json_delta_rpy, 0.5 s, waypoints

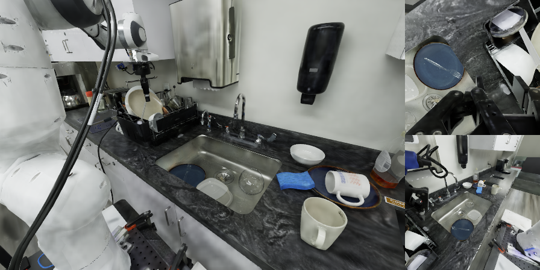R 455 394 288, 0 1 -100, 50 87 1, 40. Camera 23 -374 489, 65 61 -45, 66 -75 -5

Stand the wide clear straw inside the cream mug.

{"arm": {"position": {"x": 10.1, "y": 65.4, "z": 6.9}, "rotation": {"roll": -0.6, "pitch": -0.2, "yaw": -2.7}}}
